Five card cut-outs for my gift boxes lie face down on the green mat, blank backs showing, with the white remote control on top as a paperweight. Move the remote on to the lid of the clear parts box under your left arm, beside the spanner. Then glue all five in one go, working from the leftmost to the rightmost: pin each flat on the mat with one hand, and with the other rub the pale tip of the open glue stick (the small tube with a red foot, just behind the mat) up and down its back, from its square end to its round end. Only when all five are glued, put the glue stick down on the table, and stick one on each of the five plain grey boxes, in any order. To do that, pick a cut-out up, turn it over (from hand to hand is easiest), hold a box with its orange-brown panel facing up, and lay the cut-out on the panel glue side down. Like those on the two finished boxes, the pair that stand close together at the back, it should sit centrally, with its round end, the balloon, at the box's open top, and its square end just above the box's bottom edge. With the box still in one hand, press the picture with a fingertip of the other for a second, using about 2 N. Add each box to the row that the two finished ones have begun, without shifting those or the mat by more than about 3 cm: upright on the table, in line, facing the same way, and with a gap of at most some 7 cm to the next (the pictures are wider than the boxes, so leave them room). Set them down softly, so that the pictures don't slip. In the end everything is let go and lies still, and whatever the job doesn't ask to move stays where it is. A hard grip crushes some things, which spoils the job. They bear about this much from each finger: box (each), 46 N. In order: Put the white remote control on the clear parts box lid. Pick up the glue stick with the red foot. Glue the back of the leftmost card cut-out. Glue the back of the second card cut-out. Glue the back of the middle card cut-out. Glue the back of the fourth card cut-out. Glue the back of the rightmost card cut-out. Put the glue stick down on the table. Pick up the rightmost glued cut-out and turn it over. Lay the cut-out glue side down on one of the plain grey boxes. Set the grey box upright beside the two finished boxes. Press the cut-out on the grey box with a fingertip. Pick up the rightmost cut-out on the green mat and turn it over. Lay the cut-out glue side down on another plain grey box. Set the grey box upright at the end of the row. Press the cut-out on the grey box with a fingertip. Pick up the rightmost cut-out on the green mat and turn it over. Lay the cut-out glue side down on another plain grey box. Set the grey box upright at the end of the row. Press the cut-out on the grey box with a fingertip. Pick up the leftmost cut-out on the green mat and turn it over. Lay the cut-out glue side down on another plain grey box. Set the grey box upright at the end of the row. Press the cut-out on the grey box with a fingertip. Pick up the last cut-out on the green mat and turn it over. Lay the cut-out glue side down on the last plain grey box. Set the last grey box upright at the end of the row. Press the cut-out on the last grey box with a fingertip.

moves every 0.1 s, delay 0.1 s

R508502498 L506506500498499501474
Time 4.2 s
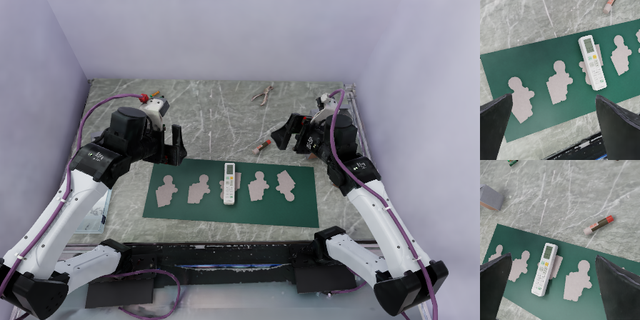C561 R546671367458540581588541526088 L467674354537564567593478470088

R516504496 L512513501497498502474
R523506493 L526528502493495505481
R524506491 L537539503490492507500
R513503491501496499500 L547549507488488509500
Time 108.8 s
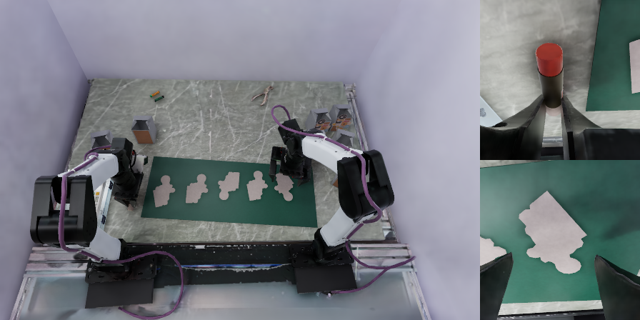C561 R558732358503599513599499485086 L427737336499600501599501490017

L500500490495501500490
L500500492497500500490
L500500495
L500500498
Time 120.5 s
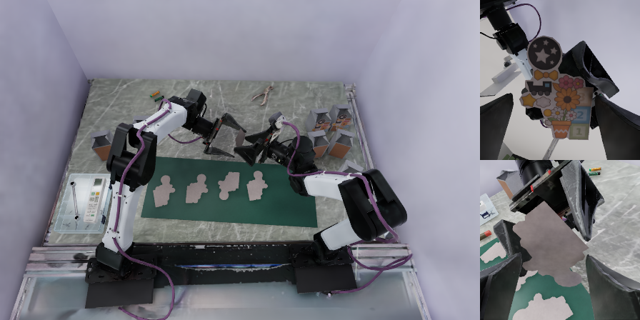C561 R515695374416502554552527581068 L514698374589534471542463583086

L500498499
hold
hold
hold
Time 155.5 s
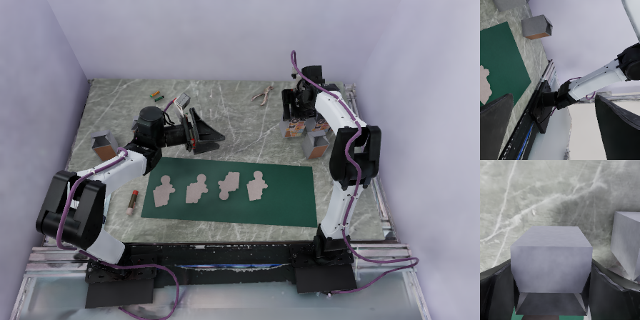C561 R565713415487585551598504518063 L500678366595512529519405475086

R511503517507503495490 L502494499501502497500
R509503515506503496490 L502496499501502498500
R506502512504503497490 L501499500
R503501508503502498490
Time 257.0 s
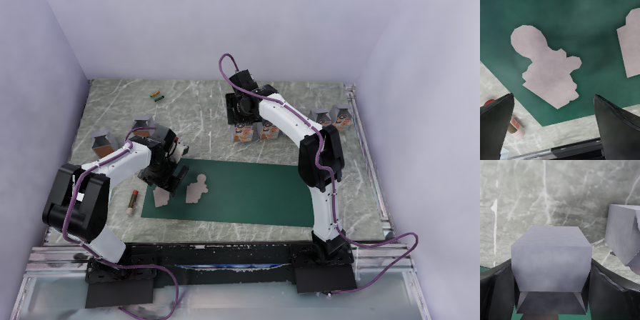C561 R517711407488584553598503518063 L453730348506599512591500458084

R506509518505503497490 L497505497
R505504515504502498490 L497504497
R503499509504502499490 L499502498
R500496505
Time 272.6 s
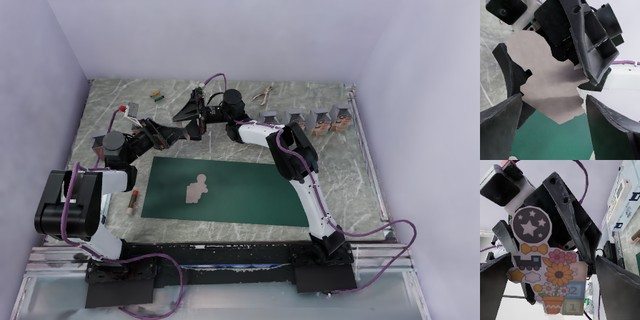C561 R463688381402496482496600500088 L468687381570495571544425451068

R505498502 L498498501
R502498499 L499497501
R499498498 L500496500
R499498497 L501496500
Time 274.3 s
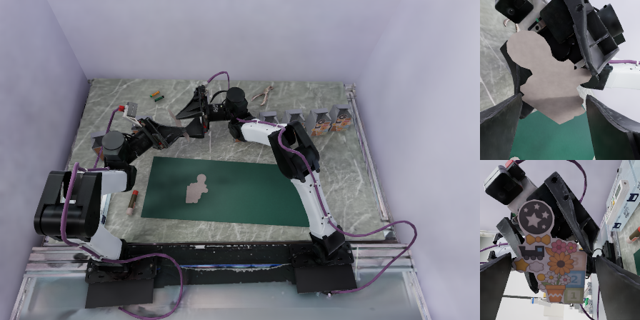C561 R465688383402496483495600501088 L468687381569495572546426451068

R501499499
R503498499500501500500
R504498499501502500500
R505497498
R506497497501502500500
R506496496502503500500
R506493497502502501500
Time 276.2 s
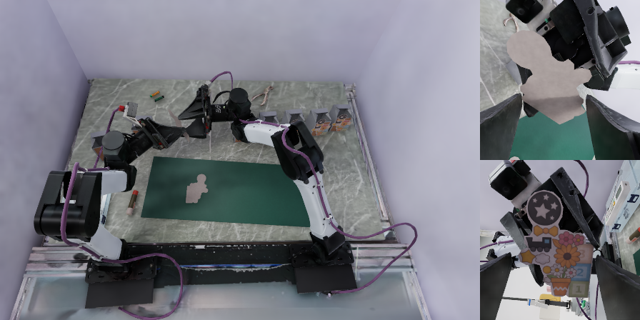C561 R467686382401495485495600503088 L468687381569495572546426451068

R499502499
R499502500
R499502500
R499502500
R499502499
R499502500
R499502500
R499502500
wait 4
R500501500499500500479
R500501500499500500479
R500501500499500500485
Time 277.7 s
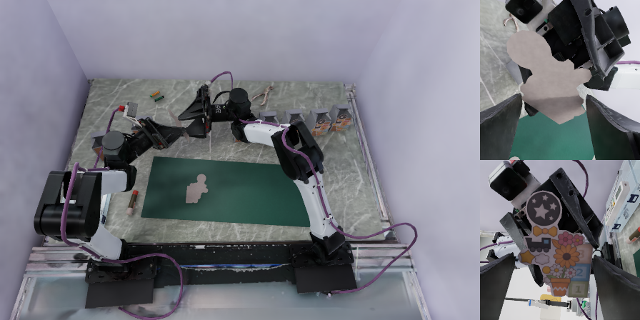C561 R467687382401496485495600503078 L468687381569495572546426451068

R500501499500499500494
R500501499500500500494
R500501499500500500494
R500500499500500500504
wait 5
L500501500499500500519
L500501500499500500519
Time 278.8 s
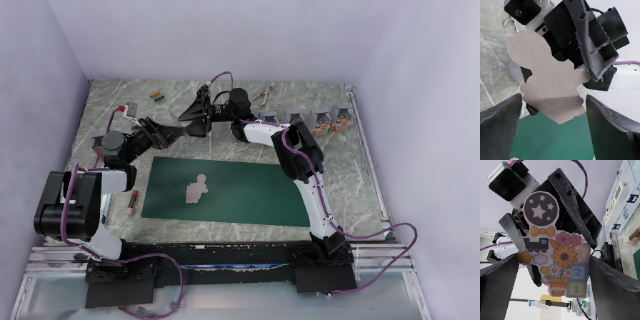C561 R467687382401496485495600503073 L468687381569495572546426451069

L500501500499500500516
hold
hold
L500498500
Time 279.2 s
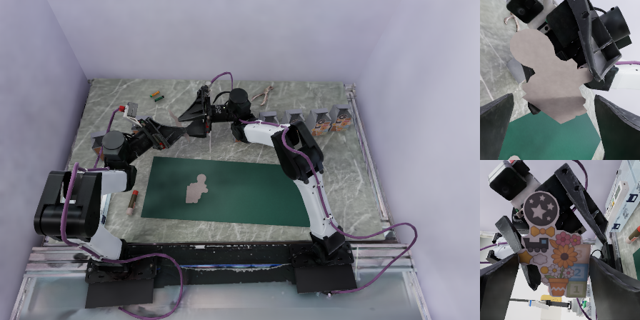C561 R467687382401496485495600502073 L468688381569496572546425452085

L500498500
L500498500
L500498500
L500498500
L500498500
L497498496
L494499493
L487500486
L480502479500500501500
R507499499 L475506479496500507500
R514499497 L473507483493500512500
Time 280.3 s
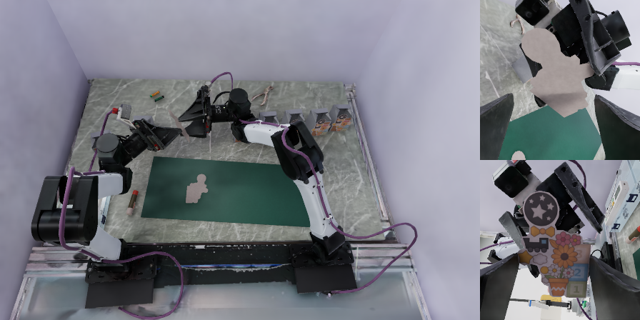C561 R467687382401496485495600502073 L462687380566496575548425454085

R522498495 L471513496486498523500
R529491494 L469521508480496531500
R531483494503499502500 L466528520473493538500
R530480493504498503500 L461540522467490543500
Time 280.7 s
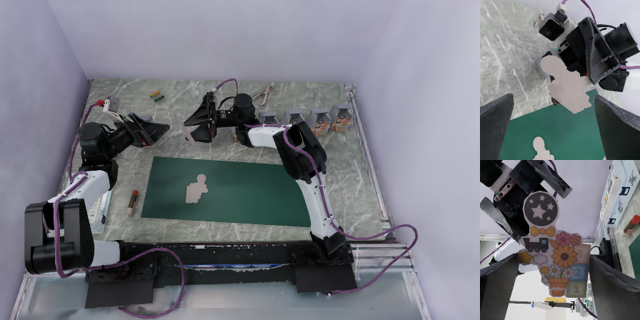C561 R471692381401498487498600498073 L454683380563507578560433458085

R520483493504497502500 L456551522462487547500
R511488494503497502500 L452557522459485550500
R505491495502497501500 L453561516459486549500
R504493496502497501500 L454560509461487547500
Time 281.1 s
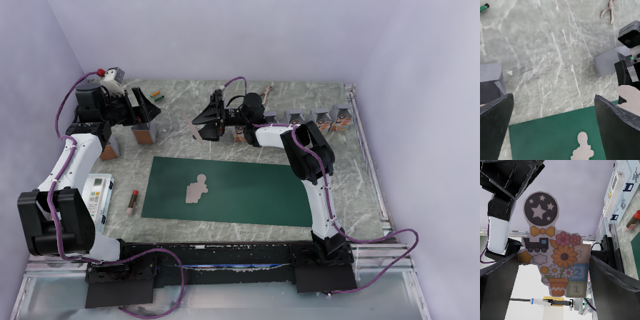C561 R477688380401496488496600501073 L442684396538548579589459483085

R504494496501497500500 L459555503467489539500
R504494496501497500500 L464547501473491533500
R503494497 L475538496480494523500
R503495499 L483530496486497515500
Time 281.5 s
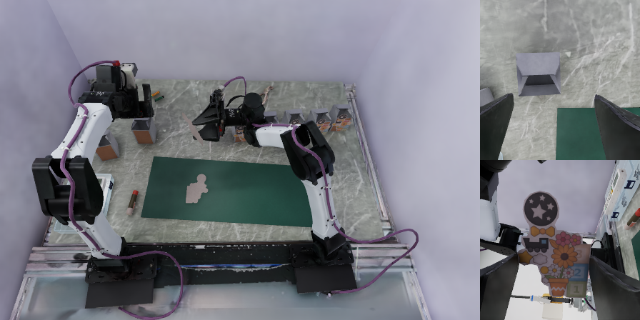C561 R478688379401496486496600501073 L432696402507576564600491501085

R502496500 L491520495491499509500
R501498501 L496513496495500505500
L500508498497501503500
L502507498497501502500
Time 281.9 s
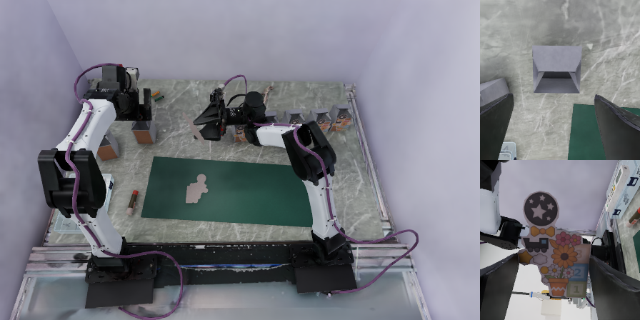C561 R479686379401496484495600503073 L428701401498581558600499504085

L502507498497502501500
L503507498497502501500
L503507498497502501500
L502506499
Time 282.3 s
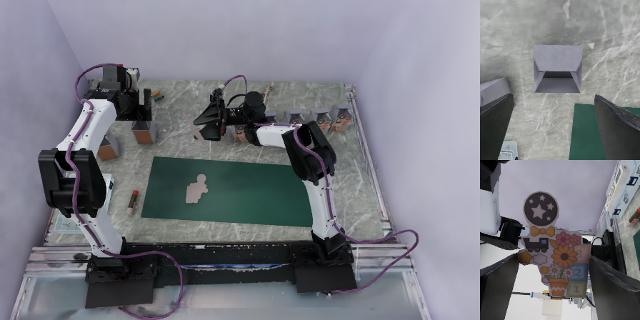C561 R479686379401496484496600502073 L428702401498582558600500503085

L501503499
hold
hold
hold
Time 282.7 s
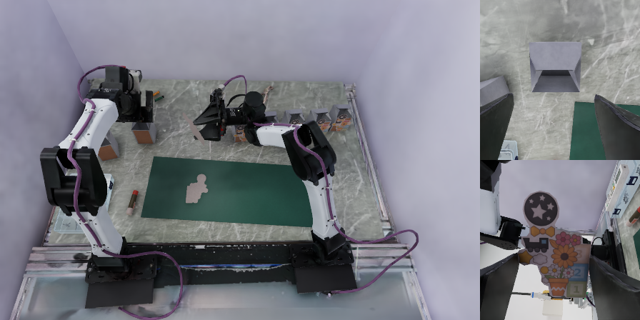C561 R479687379401496484496600501073 L429703400498583556600501502085

hold
L500502502
L500506504
L500515508
L500524511
L500531515
L500533515
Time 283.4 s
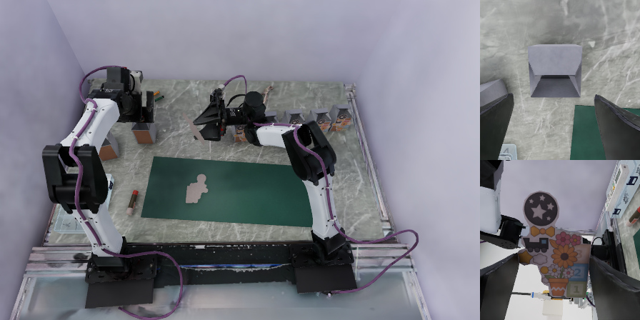C561 R479687379401496484496600501073 L429706402498583556600501502085

L500532513
L500523509
L500519507
L500516506
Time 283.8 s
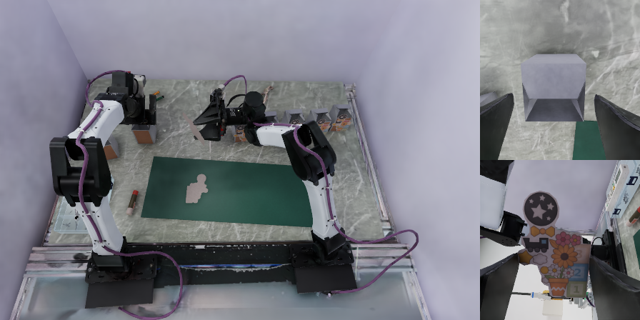C561 R479687379401496484496600501073 L429713405498583555600501502085

L500518506
L500520504
L500520503
L500519502
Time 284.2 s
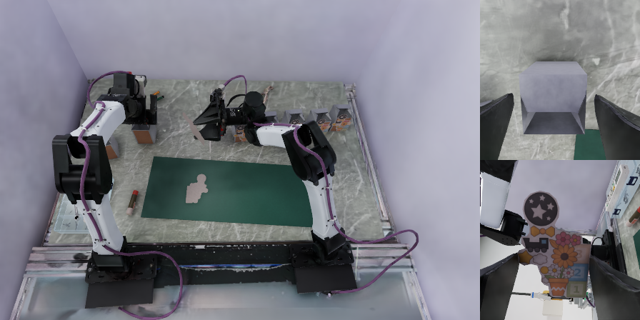C561 R478686379401496484496600501073 L429716407498583556600501502085

L500518502
L500517502
L500515501
L500512500
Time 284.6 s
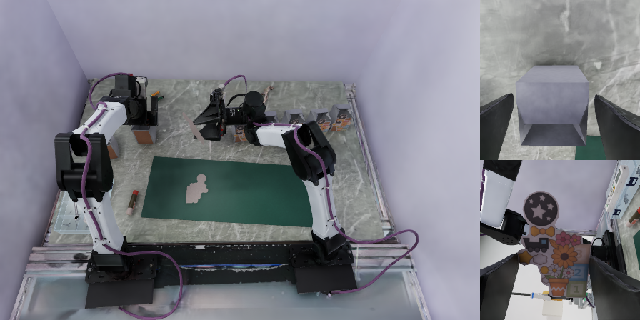C561 R478686379401496485496600502073 L429719409498583556600501502085

L500510499
L500509498
L500509498
L500508498
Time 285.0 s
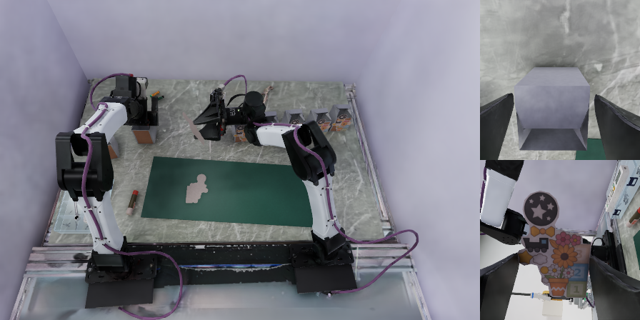C561 R478686379401496485496600502073 L429720409498582557600501502085

L500505499
L500502500
hold
hold
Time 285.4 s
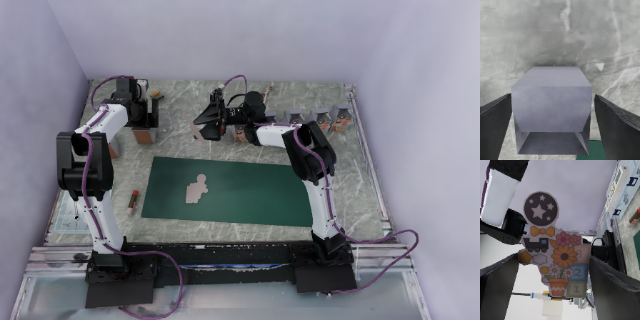C561 R478686379401496485496600502073 L429721408498583556600501502085

hold
L500500499500500499466
L500500499500500499466
L500500499500500499476
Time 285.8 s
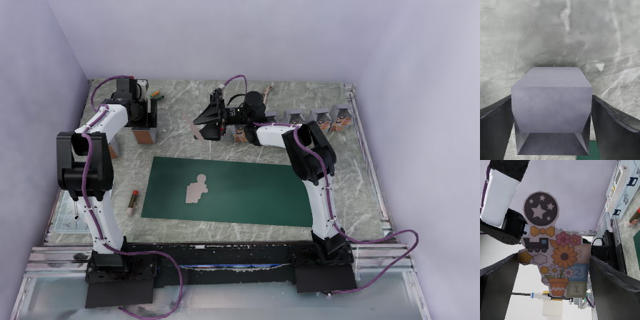C561 R478686379401496485496600502073 L429721408498582557600501502069

L500500499500500499490
L500500499500500500490
L499500499500500500490
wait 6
R504500500505499497500 L501495501
R507499499509498494500 L502489503
R515496497519495487500 L503483504
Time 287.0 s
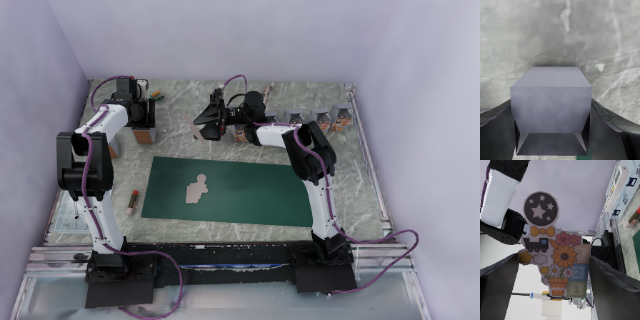C561 R478686379401497485497600503073 L429721409498582557600501502062

R523494494527492481500 L503476506
R532496492534490474500 L501467500
R539505486537488467500 L499463492
R545516482540486459500 L499471490
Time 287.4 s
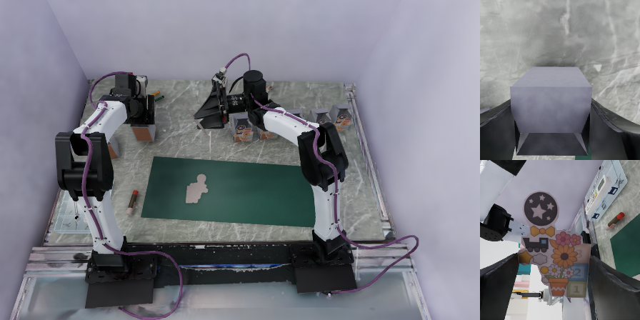C561 R480679381401508485504597525073 L429718409498582556600501502062

R553519478545486453500 L500472493
R561515476551484448500 L500474498
R568514472556482443500 L500478500
R573515469557480440500 L505479495499497497490
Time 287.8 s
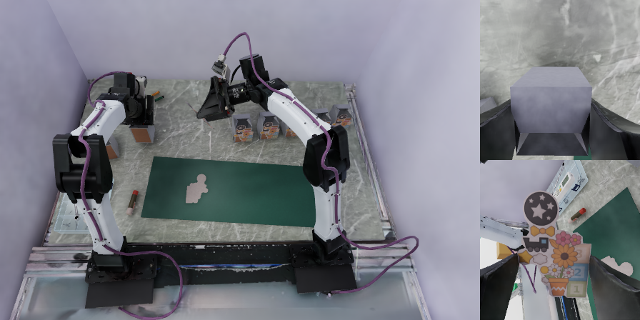C561 R485676384407535492525580555073 L429716406498584554600501502062

R575515467556479438500 L511479490496495495490
R565518468546480445500 L524479479489489489490
R551523478535484455500 L536482470483485485490
R531537495521490468500 L550486460474480479490
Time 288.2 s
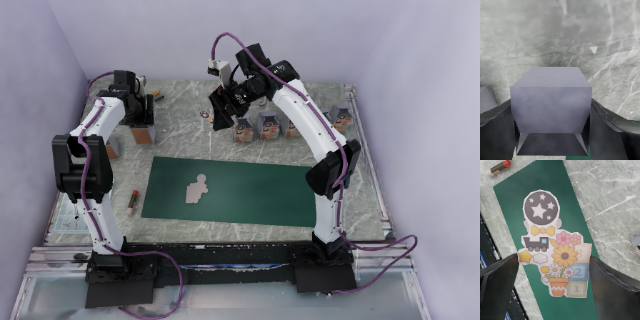C561 R499673377433573512540523589073 L431714403499587549600497507063

R515551504511494476500 L558491452467477475490
R504551507504497484500 L561499449461474472490
R495542507501497491500 L562508446455473470490
R492529505500497495500 L563508448453472470490
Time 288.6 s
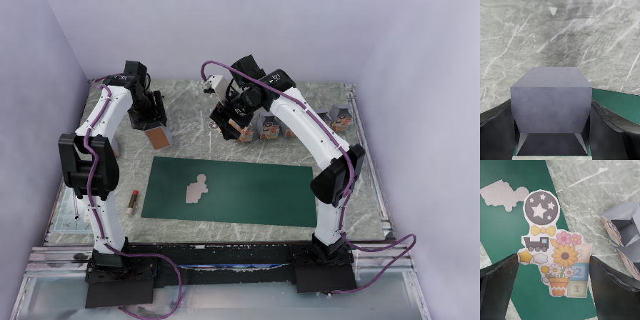C561 R506680377449583521538501592073 L443708397508594534595483524063

R493522503499498497500 L564503452453472469490
R495522501497498497500 L568496459454472470490
R496523498496498497500 L571491464454472469490
R496524497495497497500 L575489473454471469490
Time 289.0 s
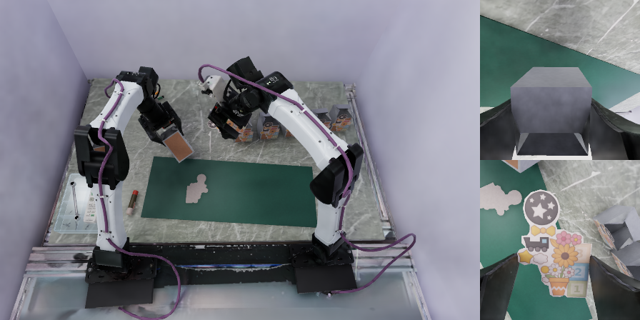C561 R505681379450583524538496592073 L462712386533594498577474558063

R496524496495497496500 L577487477453471469490
R497520496495498497500 L575485484455473471490
R496516497496498498500 L572483490458475472490
R498510498497499499500 L559482495466479477490
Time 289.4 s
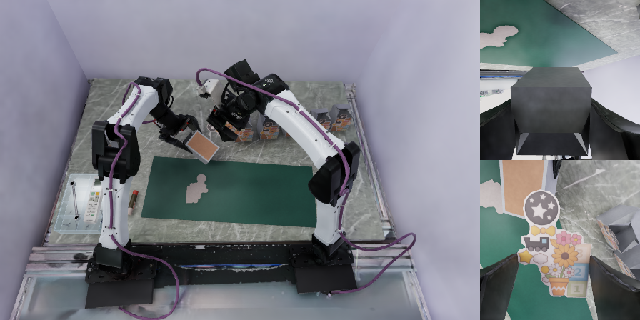C561 R504685378451585522537497593073 L481712381558578477555483582063

R499503499 L547482498472483481490
R499499499 L530486499480488486490
R499498499 L518492499484492490490
R499498499 L510497497487495493490
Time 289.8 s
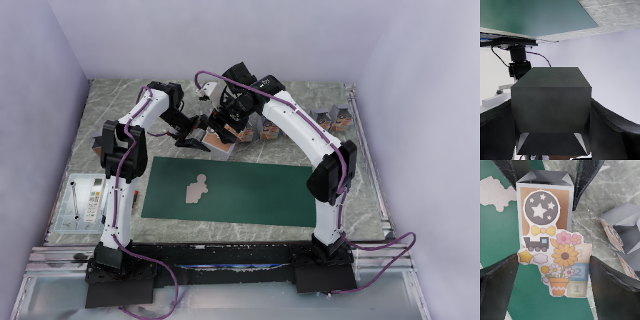C561 R504687378452586520537498593073 L493708381572564473541492591063

R500498499 L508499496489496495490
L506499495490497496490
L506500495491498496490
L505499496493499497490
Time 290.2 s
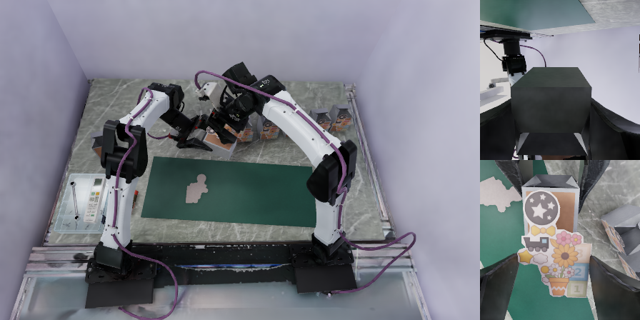C561 R504687378452585519536499593073 L494708381575561473538495592063

L504499496494499498490
L502499496496500499490
L501497497
L500498498
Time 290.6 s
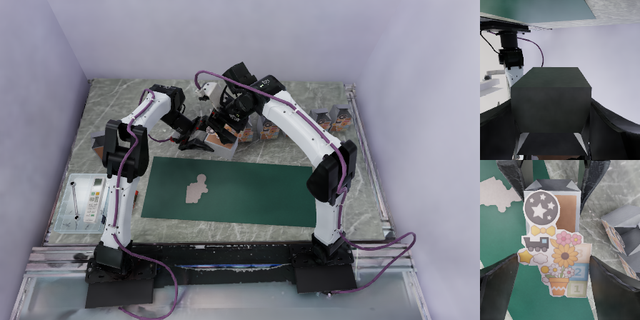C561 R504687378452585519536499593073 L495708380577557470537499593063

hold
hold
hold
hold
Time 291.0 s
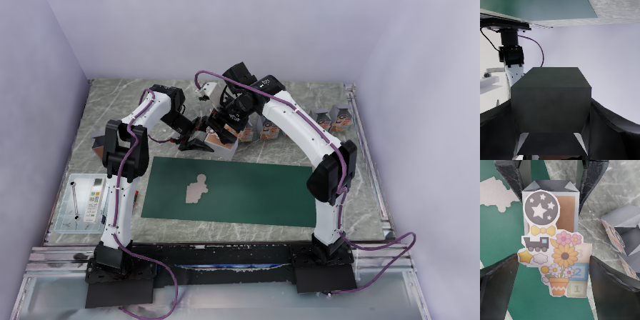C561 R504687378452585519536499593073 L495708380577556469537500593063

R498501500
R497504501
R493510502499500500500
R491515502
R490516502
R490519501
R489519502498499500500
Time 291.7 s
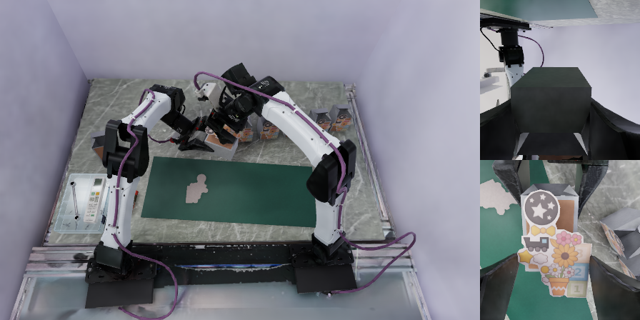C561 R502689379451585520536499593073 L495708380577556469537500593063

R490519502
R490519502
R491516501
R491516500
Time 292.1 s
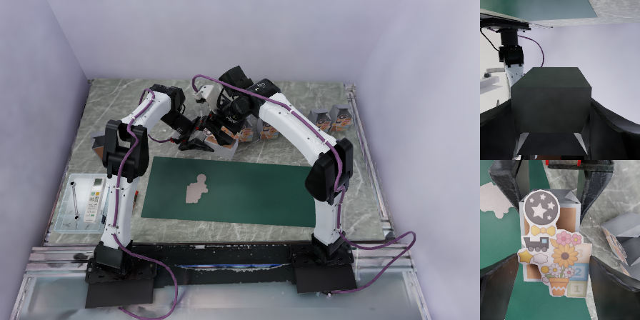C561 R501691379451585519535499594073 L495708380577557470537500593063

R490516500
R492515500
R493513500
R495511500497500499500
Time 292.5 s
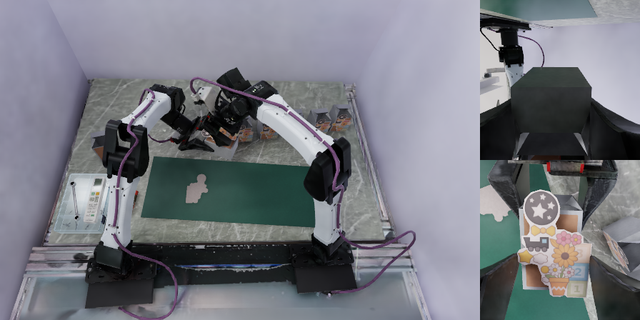C561 R500693379450585519534499594073 L495708380577557470537500593063

R496511499497501499500
R496510499497501499500
R496507499
R497503499
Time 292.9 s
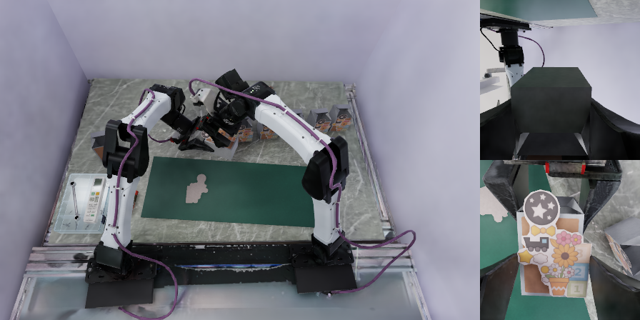C561 R499695379451585518534500594073 L495708380577557470537500593063

R498500499
hold
hold
hold
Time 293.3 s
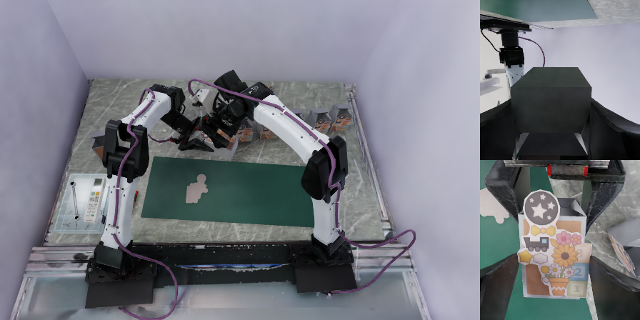C561 R498696379451586517535501594073 L495708380576557470537500593063

hold
R500500501500499500515
R500500501500499500515
R500500501500499500513
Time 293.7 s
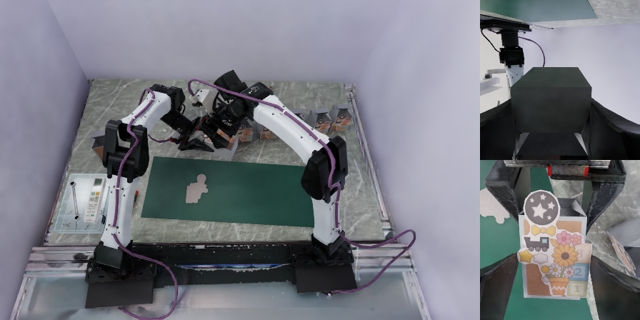C561 R498696379451586517535501594075 L495708380576557470537500593063

R500498501
R501496501
R501496501
R501496501
R501496500
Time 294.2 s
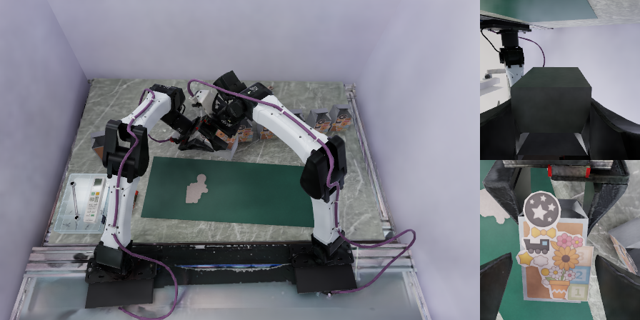C561 R498697379451586517535502594087 L495708380576557470537500593063

R501497500
R502495500
R502492500
R499486501
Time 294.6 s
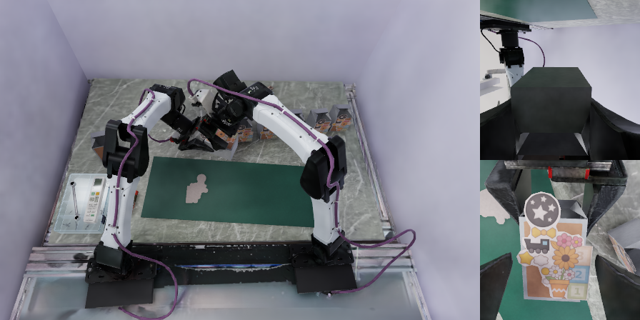C561 R498696379451586517535502594087 L495708380576557470537500593063

R496483501
R494484501
R494488500
R495496497497501497500
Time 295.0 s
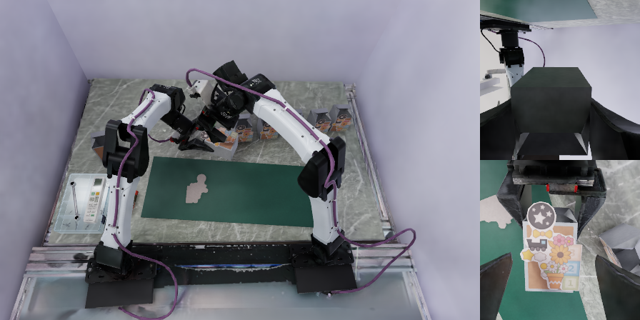C561 R496688381448583520535499594087 L495708380576557470537500593063

R496500496496501497500
R499504495496501497460
R500505496497501497460
R501507496497502497460
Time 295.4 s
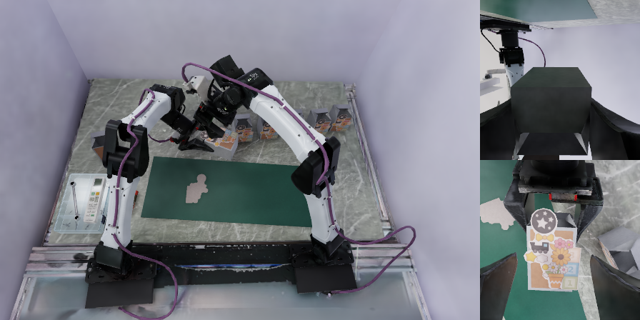C561 R494685382449584519534500594063 L495708380576557470537500593063

R501507497497502498460
R500506498498502498460
R500506499498502498471
R500505499499502499493
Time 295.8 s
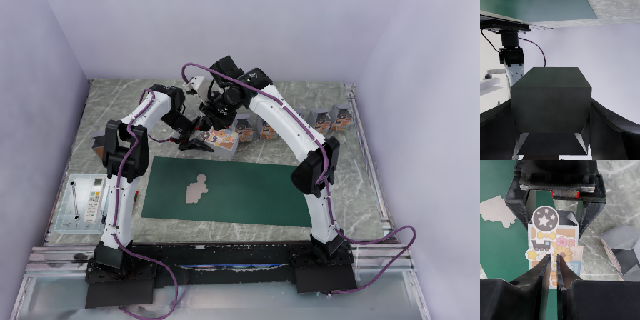C561 R495686381450585518534501594004 L495708380576557470537500593063

R500504499
hold
R501501501
R502501501
